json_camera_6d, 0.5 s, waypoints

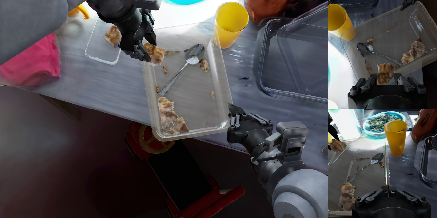R 145 -7 751, -21 -51 84, 98 -11 18, 2. L -27 -121 737, 27 30 92, -27 94 -22, 36. Camera 811, 0 -23 -97
{"right": {"position": [0.145, -0.007, 0.751], "rotation": [0.001, -0.856, -0.518, 0.977, -0.110, 0.184], "gripper": 0.002}, "left": {"position": [-0.027, -0.121, 0.737], "rotation": [0.924, 0.184, -0.335, -0.267, 0.937, -0.223], "gripper": 0.036}}

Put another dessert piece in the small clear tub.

{"right": {"position": [0.145, -0.007, 0.751], "rotation": [0.002, -0.856, -0.518, 0.976, -0.110, 0.185], "gripper": 0.000}, "left": {"position": [-0.114, -0.157, 0.752], "rotation": [0.864, 0.340, -0.372, -0.433, 0.878, -0.205], "gripper": 0.033}}
